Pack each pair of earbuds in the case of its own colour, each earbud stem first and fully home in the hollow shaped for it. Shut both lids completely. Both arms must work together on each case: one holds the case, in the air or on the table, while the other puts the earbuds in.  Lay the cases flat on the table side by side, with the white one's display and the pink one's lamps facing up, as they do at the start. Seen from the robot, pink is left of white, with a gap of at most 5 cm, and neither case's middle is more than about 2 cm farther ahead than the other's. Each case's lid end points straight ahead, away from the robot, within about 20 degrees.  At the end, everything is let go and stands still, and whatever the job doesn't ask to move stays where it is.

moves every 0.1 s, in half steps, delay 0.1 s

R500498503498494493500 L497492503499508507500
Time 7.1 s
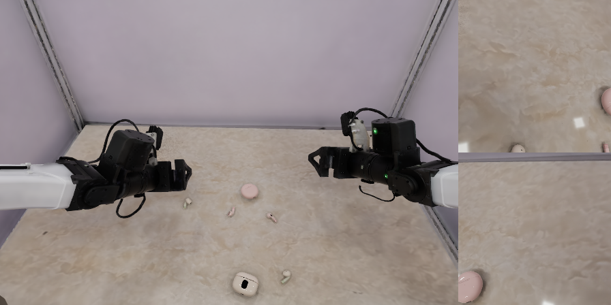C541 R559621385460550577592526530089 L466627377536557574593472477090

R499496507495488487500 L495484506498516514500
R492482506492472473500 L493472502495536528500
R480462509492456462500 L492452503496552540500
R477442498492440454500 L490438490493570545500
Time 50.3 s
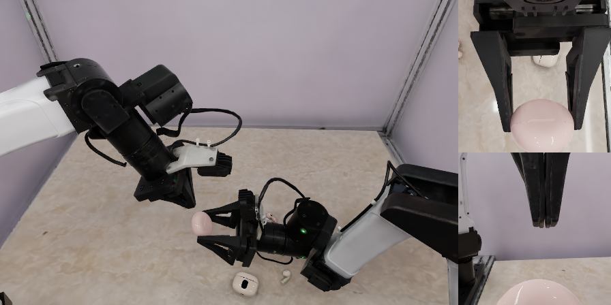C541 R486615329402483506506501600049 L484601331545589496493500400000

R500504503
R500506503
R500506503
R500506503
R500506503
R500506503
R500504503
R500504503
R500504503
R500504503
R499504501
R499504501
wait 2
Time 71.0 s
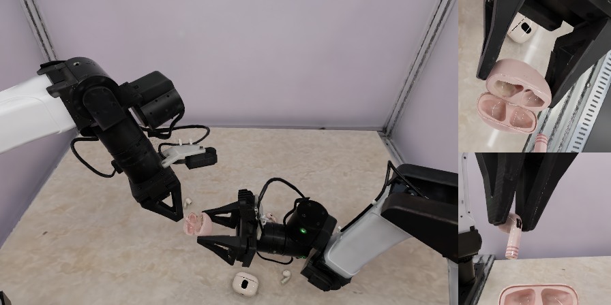C541 R486616330402483506506501600049 L478604326541590483540465415013

L523522505515486495500
L523516511514488494500
L523510513511492494500
L519502515507494496500
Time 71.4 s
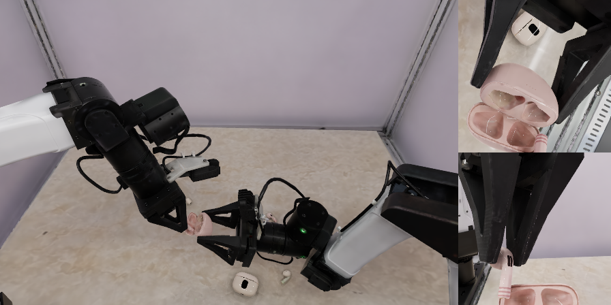C541 R486616330402483506506501600049 L480609325541591488543470415013

L514500511506496497500
L509502505
L506502503
L503502503
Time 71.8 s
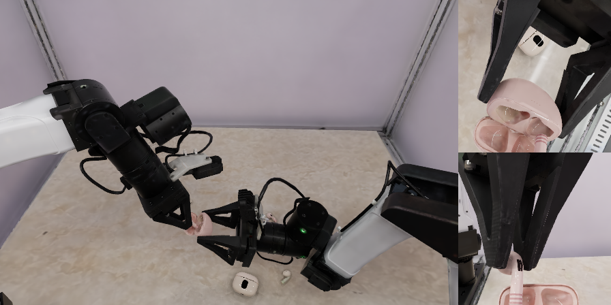C541 R486616330402483506506501600049 L482608327542590491545471415013

L503502503
L503502503
hold
hold
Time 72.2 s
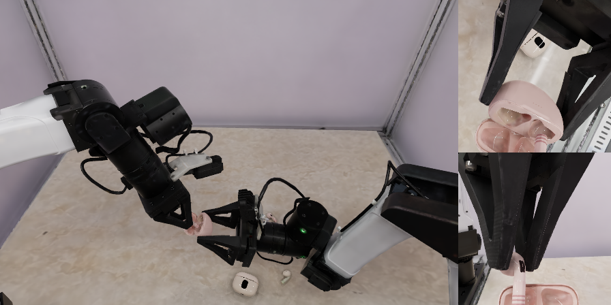C541 R486616330402483506506501600049 L482608327543590492545471415013

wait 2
L503506500
L506508500
L508512500
L508514500
L507512501
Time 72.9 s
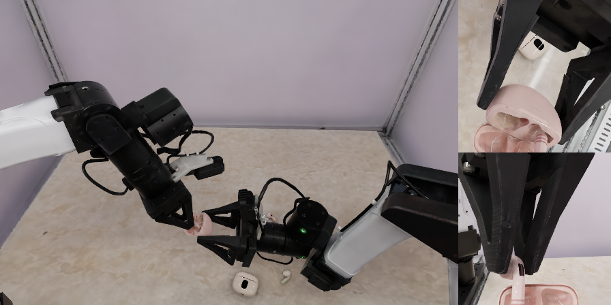C541 R486616330402483506506501600049 L483609327543590492544472415013

L504510501
L504508507
L505506513
L506506514
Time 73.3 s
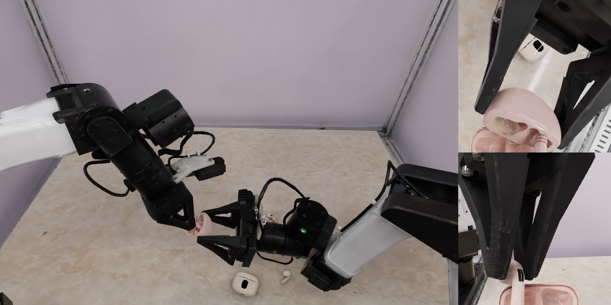C541 R486616330402483506506501600049 L483609327543590493544472415013

L509504517
L510504515
L509502514
L509502514
R501496499 L510502512
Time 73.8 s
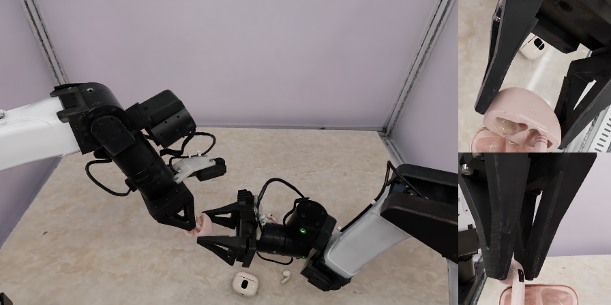C541 R486616330402484506506501600049 L483610327542590492545472415013

L510502512
L510502512
L510500512
L509500508
L503494503
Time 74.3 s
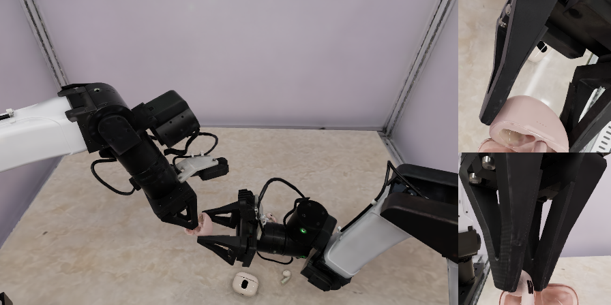C541 R486616330402483507506501600049 L484611328541591492545471416013

L499492501
L499492501
L497492500
L497492500
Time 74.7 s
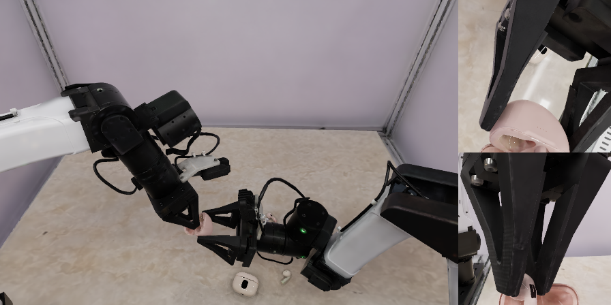C541 R486616330402483507506501600049 L484611328542591491545471415013

L497494500
L497494500
L497494500
L497494500
L497494500
L497494500
L497494500
L497494500
hold
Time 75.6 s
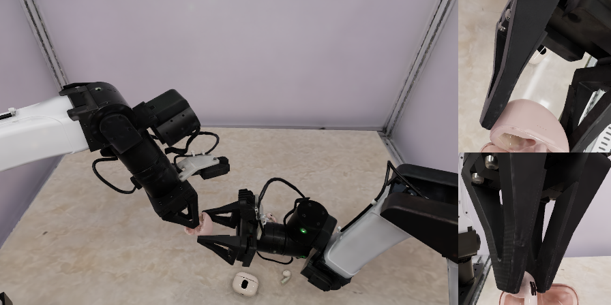C541 R486616330402483507507501600049 L484610328542590491545471415013

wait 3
L504504496
L508506494
L511512494
L513516495
L514520497
L517524497
L516524498
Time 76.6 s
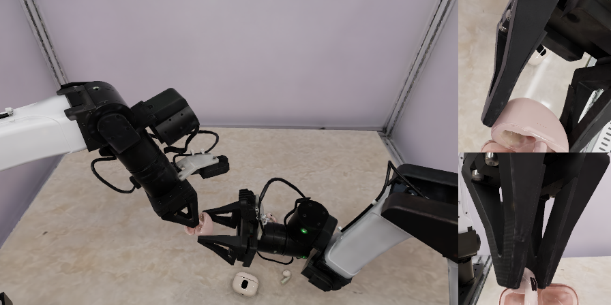C541 R486615330402483507507501600049 L484610328543590492544472415013

L516524498
L514522497
L514522497
L514522497
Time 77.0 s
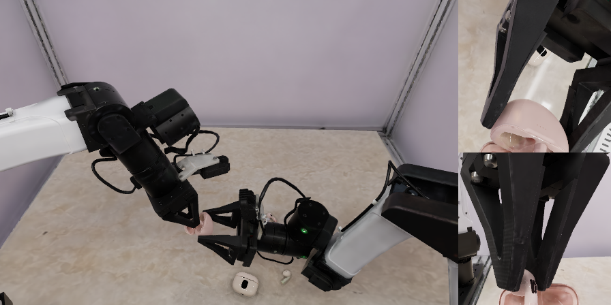C541 R486615330402483507507501600049 L485610328543590493544472415013

L513520498
L510516498
L510512498
L507508498
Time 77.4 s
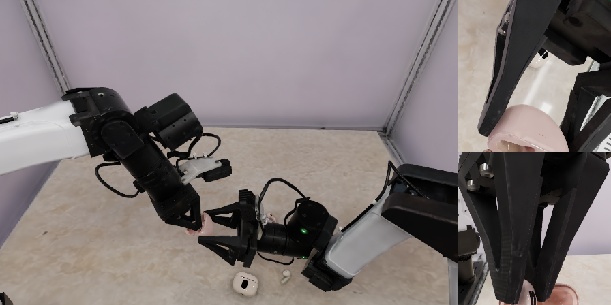C541 R487616330402484507507501600049 L486612328543590493545472415013

L504506498
hold
hold
hold
